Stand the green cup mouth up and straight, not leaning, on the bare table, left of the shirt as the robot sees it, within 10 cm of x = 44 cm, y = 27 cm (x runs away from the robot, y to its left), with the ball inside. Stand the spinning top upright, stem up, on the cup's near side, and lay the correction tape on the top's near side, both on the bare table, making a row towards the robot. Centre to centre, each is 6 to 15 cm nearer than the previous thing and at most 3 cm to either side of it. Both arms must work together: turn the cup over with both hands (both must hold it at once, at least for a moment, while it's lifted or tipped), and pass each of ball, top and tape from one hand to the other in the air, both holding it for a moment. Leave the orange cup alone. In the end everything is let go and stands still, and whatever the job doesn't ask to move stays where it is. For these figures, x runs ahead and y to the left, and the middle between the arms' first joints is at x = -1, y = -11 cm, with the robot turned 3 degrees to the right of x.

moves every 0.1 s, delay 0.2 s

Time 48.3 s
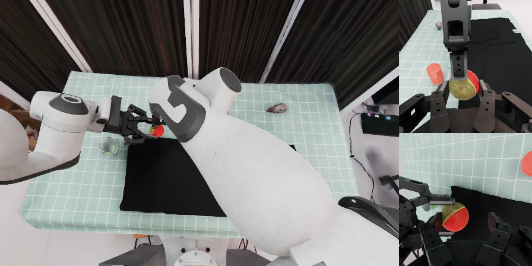C569 R477683327451587497587549506068e533564235 L463684325581559503503501400043e424559241

R563547525507485464474 L428504485498501546490
R549544527507486468488 L425502484499501549490
R530533526507489476500 L428501484499501548490
R518523525506491483500 L433502484500501545490
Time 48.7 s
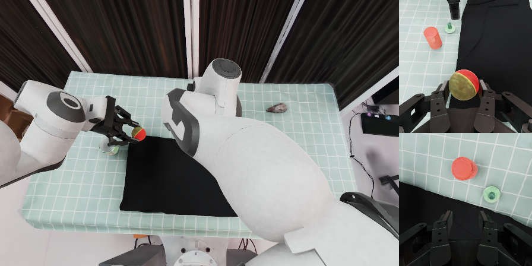C569 R501695330486599496597515520040e531566237 L442686322550586500502499400043e428555234

R507512522505494490500 L445503487500501537490
R502504519504495494500 L455504491501501530490
R500500517504496496500 L470503495501501520490
R499498515504497497500 L481502499501501512490
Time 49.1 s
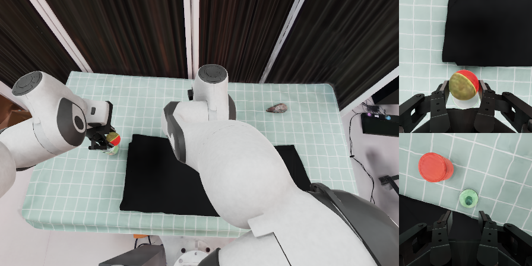C569 R506701332498600497597503525040e526570240 L424687317511599499503499400043e432552227

R498499514504497497500 L490501502501502507490
R498499513503497497500 L494500503501502505490
R498500511503498497500 L496500504501502504490
R498502508502499498500 L496500504501502504490
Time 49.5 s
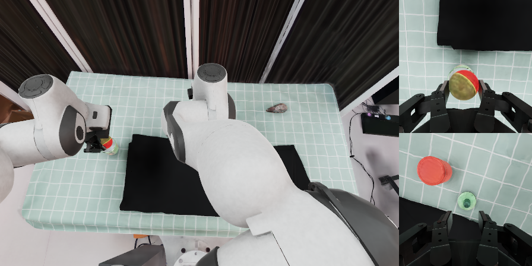C569 R506700334499600499596501527040e525570240 L420687316504600499503499400043e432551226

R500503505 L496500504501501504490
R501503502 L497500503501501503490
R501501501 L499500502
hold
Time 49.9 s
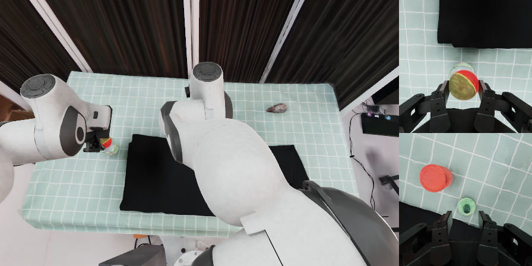C569 R505701336501600501596499528040e524571241 L420687316501600500502500400043e432551226

R500498499
R500498499
R500498498
R500498498
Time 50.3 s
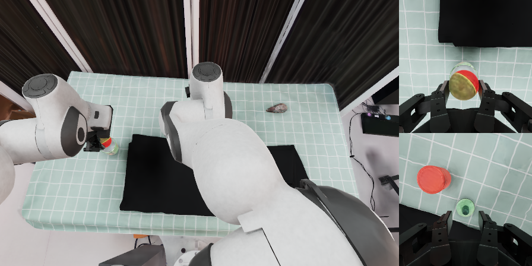C569 R505701336501600501596499528040e524572241 L420687317500600500502500400043e432552226

R500498498
R500498498
R500498498
R500498498
R500502498 L499505500
R500506498 L499509500
R500515498 L498519500
R501525499 L498528501
R501530499 L498533502
R501532500 L498535503
R500526501 L499528504
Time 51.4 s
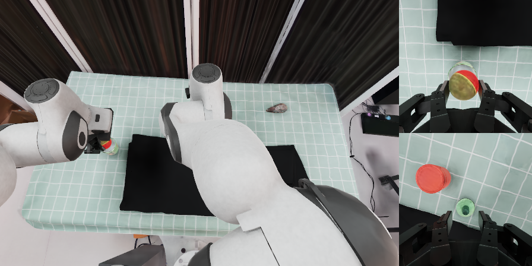C569 R506704336502600501596498528040e523573242 L419691316499600501502501400043e431552228

R499519502 L499520505
R498511503 L500512506
R497507503500500503500 L500507507
R496506503500500503500 L499505507
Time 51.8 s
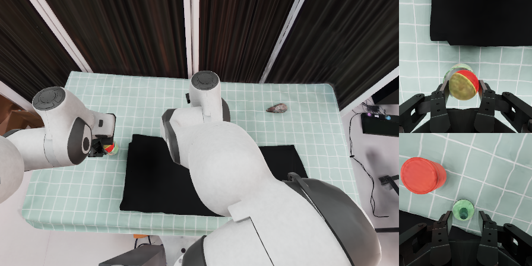C569 R507709335504600501596496528040e522575243 L419697315500600500502500400043e430554232

R496506503500500503500 L499505507
R497506503500500503500 L499505507
R498505503 L500505506
R499504503500499501460 L500505505499500500521
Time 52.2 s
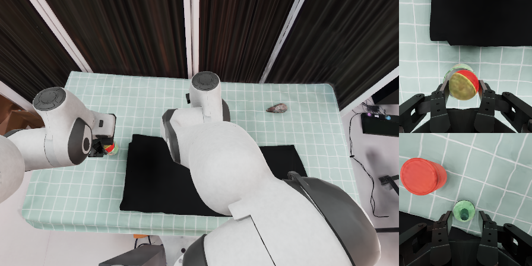C569 R506709335502600501596498527040e522575244 L419697315500600500502500400043e430554233

R499503502500499501460 L500504503499500500521
R499502501500500500461 L500501502500500500521
R499501500500500500476 L500498500500500500514
R499500500500500500488 L500487499
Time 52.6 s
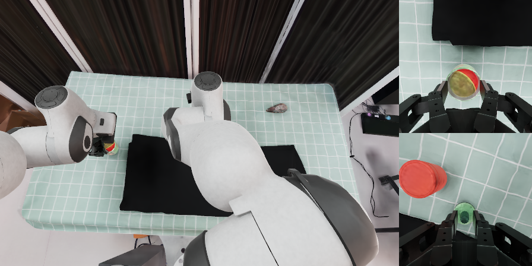C569 R506710336500600501596499528012e523576245 L419699317500600500502500400062e429555234

R500500499500500500488 L500478498
R500493499500500500488 L506470497500500495500
R500485499 L512463495500500490500
R500465499 L529465494500501476500
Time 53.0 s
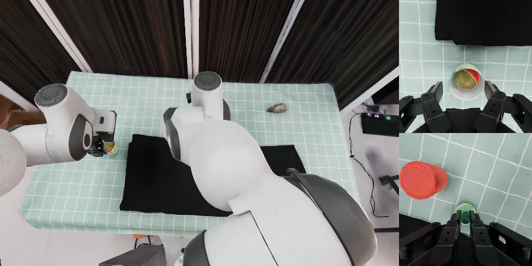C569 R506710336500600501596499528012e523576245 L418697318500600500502500400064e429555234

R500446498 L542470493501502465500
R490437489499502499490 L551478494503502457500
R479434480498505499490 L554484496504502453500
R455449466498510498490 L555487498504502452500
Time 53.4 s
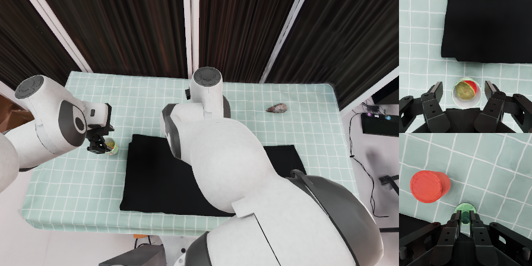C569 R504703339499600502596500528012e524573242 L428690318529596499504497400064e429554232

R436466456498513498490 L555491503504501451500
R426482451498515497490 L550494507505501455500
R424491450498515496490 L544496510505500460500
R436494458499513495490 L534496512506500470500
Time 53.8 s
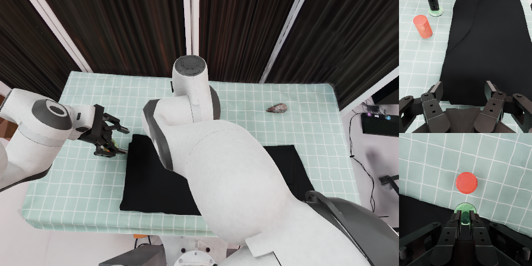C569 R485691331496600501598503518012e524568235 L444687315569573498502496400064e425556236

R448493468499512495490 L526493512506499477500
R469494481500509495490 L518490512506499485500
R484496491500507495490 L513486510507499490500
R499497498500505495490 L509485509507498493500
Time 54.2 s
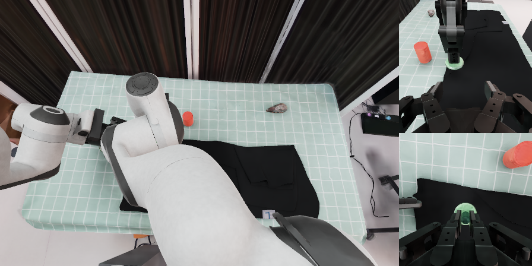C569 R463690318496600500600504506012e519568230 L451690315583555497501494400064e419562243

R506498500500503495490 L508485508507498494500
R508498500500502495490 L507486507507498494500
R508497500500502495490 L507486506507498494500
R508496500500502495490 L505488504505499496500
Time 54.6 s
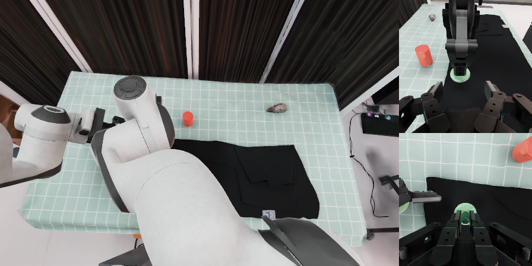C569 R461690317496600500600504504012e517569229 L452689317585553498501495400064e418563244

R508496500500502495490 L503492501503499498500
R507496500500502496490 L501495499
R505497500 L501496498
R503498499 L501497497
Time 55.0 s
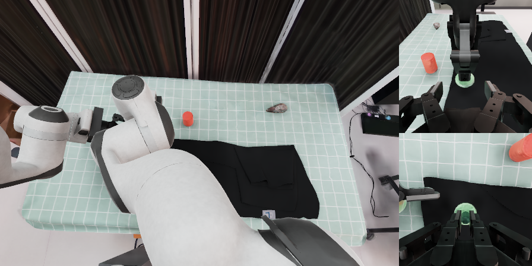C569 R462689318500600500600500503012e517569229 L453687318587549501502499400064e417562244

R501499499 L501498497
R500499498 L500498497
R500499498 L500499497
R500499498 L500500498
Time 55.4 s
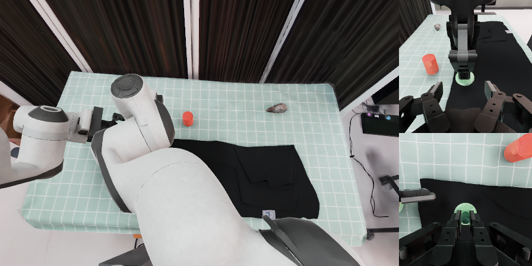C569 R463689318501600500600499502012e517569229 L453686318587549502502500400064e417562244

hold
hold
hold
hold
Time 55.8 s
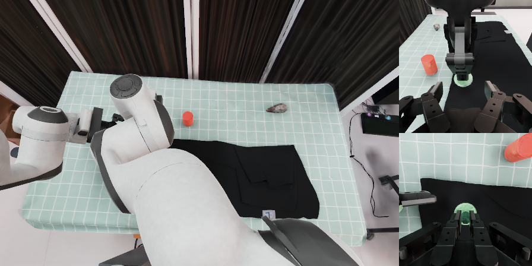C569 R462689318501600500600499502012e517569229 L453686317587550502502500400064e418562243

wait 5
L504504501
L508506501
L519513501
L530519500
L533521500
L532522500
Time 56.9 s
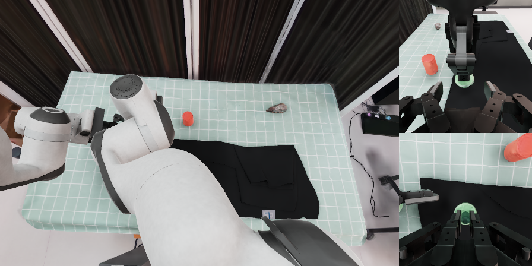C569 R463689318501600500600499502012e517569229 L455687318586550503503500400064e418562243

L521518501
L512514502
L505510503
L502507503502501498500
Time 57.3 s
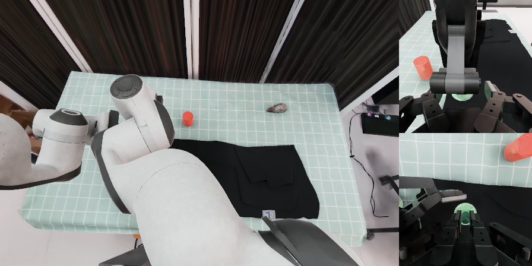C569 R463689317501600500600499502012e517569229 L464691317586551502503498400064e420562245

L502506503502501498500
L502506503502501498500
L501506503
L501505503
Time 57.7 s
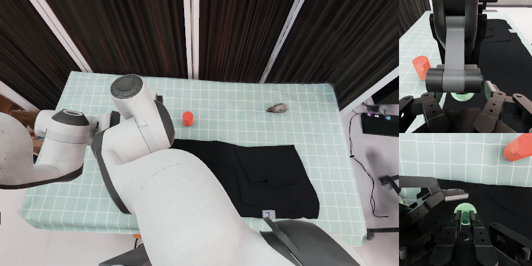C569 R463689317501600500600499502012e517569229 L464692317586551502503499400064e420563246

L500503504501501499460
L500500504501500500460
L500499503500500500460
L500498501500500500460
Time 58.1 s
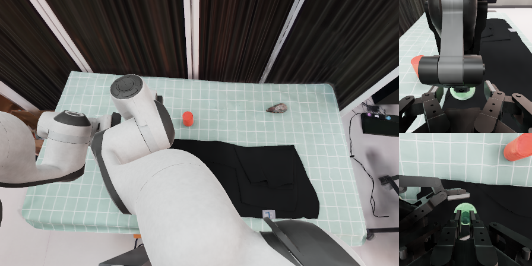C569 R463689317501600500600499502012e517569229 L464693317587550502502500400055e419564248

L500498500500500500465
L500498500500500500465
L500498500500500500465
hold
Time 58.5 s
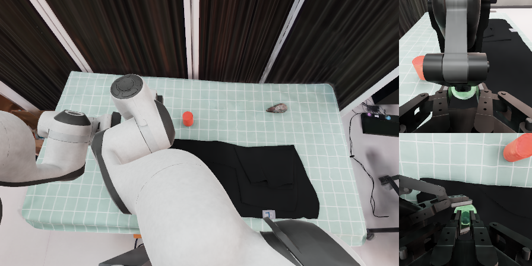C569 R463689318501600501600499502012e517569229 L464693318587550502502500400035e419564248

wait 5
R499500499500500500518
R499499499500500500518
R499490499500500500518
R499480500500500500509
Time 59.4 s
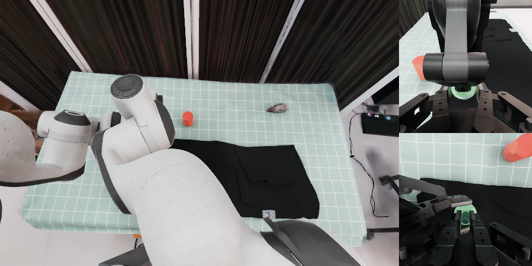C569 R463689317501600501600499502021e518569229 L464693318587549502502500400035e419564248

R508471504500502500500 L498500497
R518465508500505500500 L497501496
R543474518500513499500 L485502489
R565487525500519499500 L474503482
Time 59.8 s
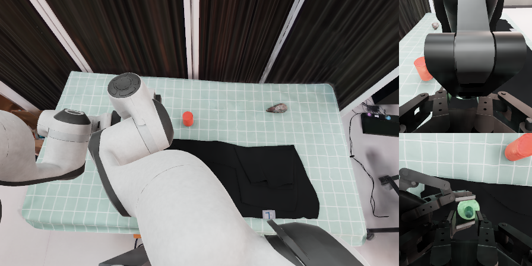C569 R462684317500600500600500501030e520567228 L464693319587549502502501400035e418564248

R585503531500525499500 L452504469
R595513533499528499500 L434506455
R597517535500530500500 L420506445
R594518535501530500500 L414505441
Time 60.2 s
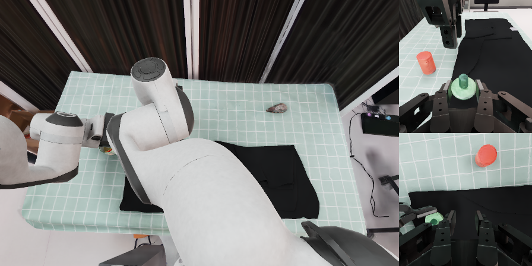C569 R483682325501600499598499480030e525564230 L454694315587549504504500400035e415565246

R589517535501531501500 L421504444
R586517536501531502500 L430504448499503501490
R585519538502531502536 L450508460499504501490
R586522541502531501536 L465512471499504501490
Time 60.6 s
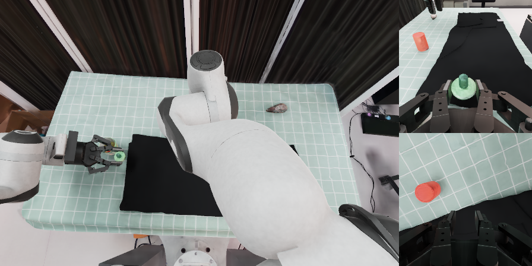C569 R509687333502600498589497455030e531564234 L431696303587549505505500400035e408565243

R588525543502531500535 L481515483499505501490
R588527545502532500523 L490518490499505500490
R588526548502531499511 L494518492499505500490
R589526551502531499500 L495517493499505500490
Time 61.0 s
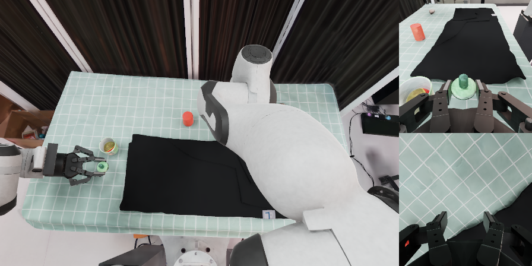C569 R539692341500600498568499427066e537567243 L419698296586550506506501400035e404565240

R588526552501531499500 L495515492499505500490
R588526551501530499500 L495512492499505501490
R577525546500527499500 L495510492499505501490
R567523542500523500500 L495509492499504501490
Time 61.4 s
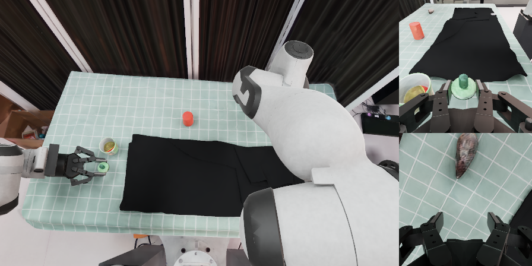C569 R566698352500600500542500409066e542574253 L419700296587549505506501400035e403567242

R547519535500517500500 L495508492499504501490
R532515529500513500500 L496508493499503501490
R516510522500508501500 L498506496
R506507518500504501500 L500503498
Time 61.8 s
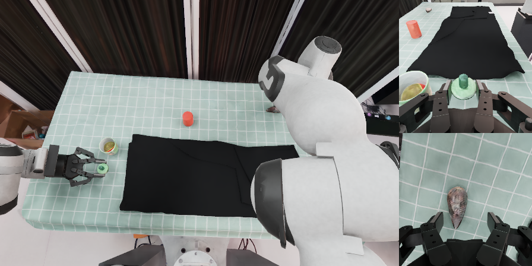C569 R585702359501600499523499403066e547582261 L418701294587550503503500400035e402568242

R501505514
R501504512
R502504511 L500498500
R503505510 L500498500
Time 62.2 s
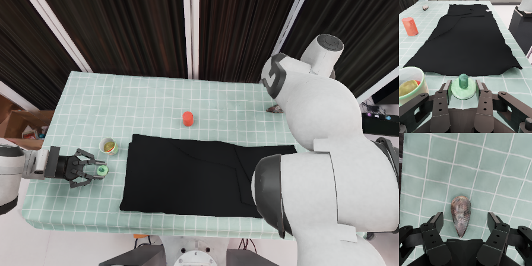C569 R585703361502600499521499402066e548584264 L418703294586550502502500400035e402568243

R504505509 L499498500
R504504507 L500498499
R503503505 L500498500
R501501503 L500498500
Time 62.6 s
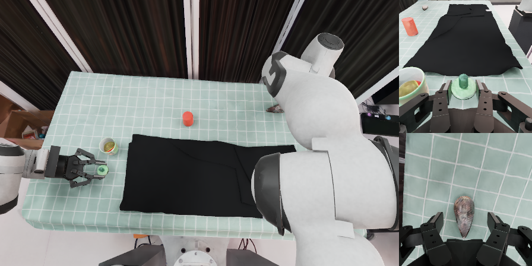C569 R586704363501600499520499402066e548586265 L418703294586550502502500400035e402568243

L500498500
R498498499 L500498500
R499497498 L500498500
R499498498
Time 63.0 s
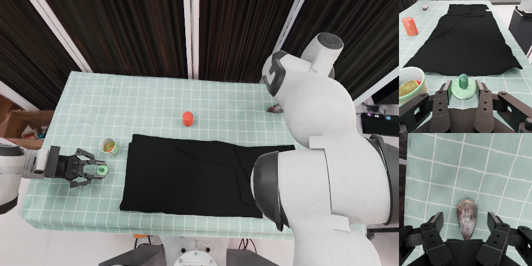C569 R586705364501600499520499402066e548588266 L418703294586550502502500400035e402569243

R499498498
R499498498
R499498498
R499498498
R499498498
R499501498 L500502500
R499505497 L500506500
R499514497 L500516500
R499524497 L500526500
R501528497501499500500 L500531500
R504529500 L500534500
R506524501 L500529502
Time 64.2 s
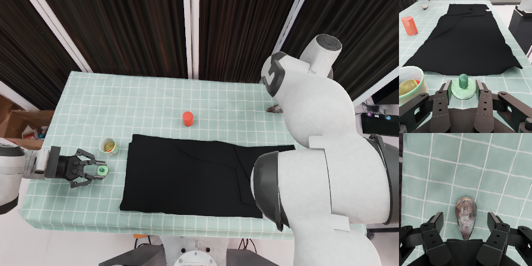C569 R585707363500600498519498402066e548588266 L418704293586550501502499400035e401569244

R506518502501498499500 L500523504
R505511503502497499500 L499517505
R504507505502497499500 L499513505
R504506505502498499500 L499511505
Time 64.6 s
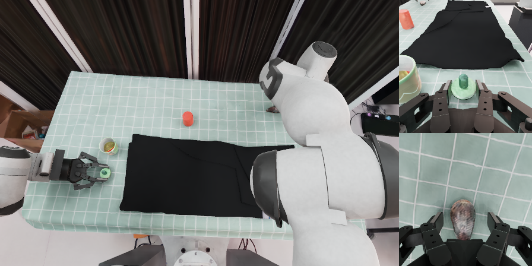C569 R585712362499600498519498402066e549590267 L418710292587550501502498400035e399572247

R504506505 L500510504
R504506505 L501510504
R504506504 L502508503
R503506503501499499460 L502505504501499499521
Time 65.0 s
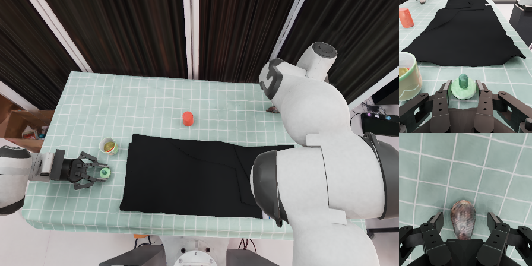C569 R585712362500600498519498402066e549590267 L417711293586550501501499400035e399573247

R502505502500499499460 L502501504501499499521
R501502502500499500460 L501497504501499499521
R500500503500500500460 L500495504500499500514
R500499502500500500462 L497481502
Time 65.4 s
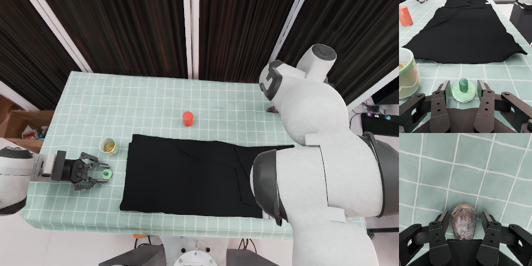C569 R586714363500600499521499402038e549591268 L417712293587550501501500400054e398575248

R500500501500500500463 L494467501
R500494500500500500463 L498450501
R499487500 L501436501
R497472499 L522439505
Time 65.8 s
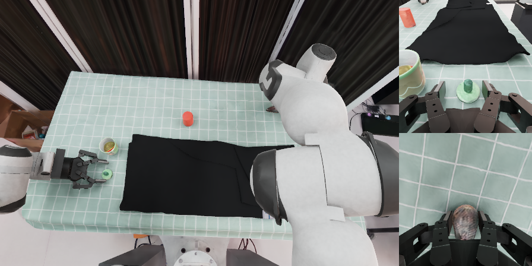C569 R586714363501600499521499402038e549591268 L417709295587549502501502400056e399573247

R495458496 L544447507
R478453484499502500490 L568460510497499501500
R461452471498503500490 L583471512496500501500
R437462454497504499490 L587478513496500502500
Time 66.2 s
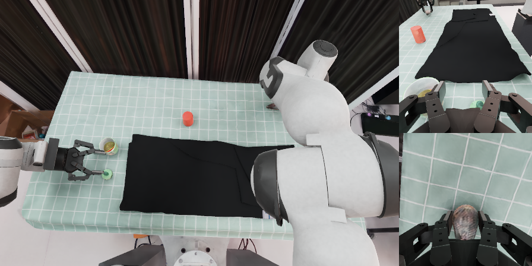C569 R585708366500600502521502402038e548589266 L424695301588548503502503400056e406566243

R420473440496505499490 L585481513496499503500
R412481432496506498490 L578481513496499503510
R412484429497506497490 L571480512497499504510
R416485430498506497490 L558481508497498503509
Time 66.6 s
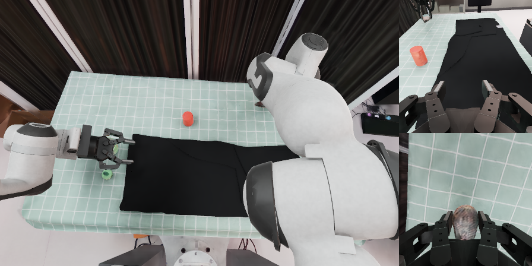C569 R564701359498600501518501402038e542579258 L451691309588547502500503400057e416563243

R420484431499506498490 L547483505497498503500
R422484433499506498490 L529486499497498503500
R424484434499506498490 L516489496497498503500
R424484435499506498490 L504491494497497503500
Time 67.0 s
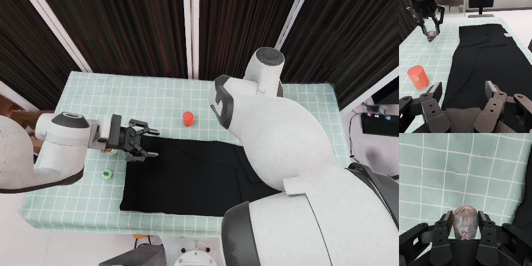C569 R535699344499600500512500401038e533571246 L469688315588548501500502400066e422561244

R424485436499505499490 L499491493497497503500
R426486438499505499490 L498491492497498503500
R429487440500505499490 L499491492497498502500
R441488448500505498490 L499491491498498502500
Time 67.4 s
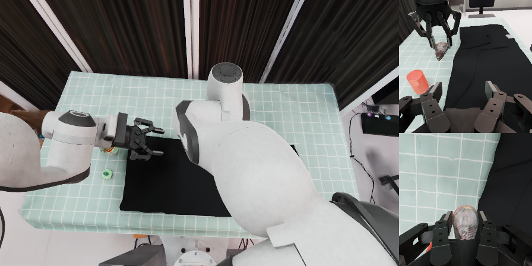C569 R508696329499600499507500400038e528566235 L471688315588548501500502400066e423561244

R451490454500504498490 L499491491498498502500
R471492465500503498490 L499491492498498502500
R486493473 L499492493
R500493481 L499494496
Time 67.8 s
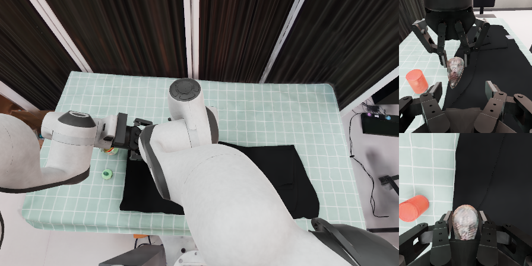C569 R488694318499600500504500400038e525564229 L471687314587549501501500400066e424560243

R507493486 L499498498
R508493487 L500501500
R508493487 L500503502
R509494487 L501503502
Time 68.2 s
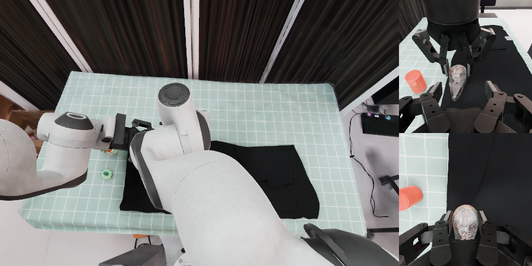C569 R486694317499600500503500400038e524564228 L470685312587550502502500400066e425558240

R509494487 L501503503
R507494487 L501503502
R505495489 L500503502
R502497493 L500503502
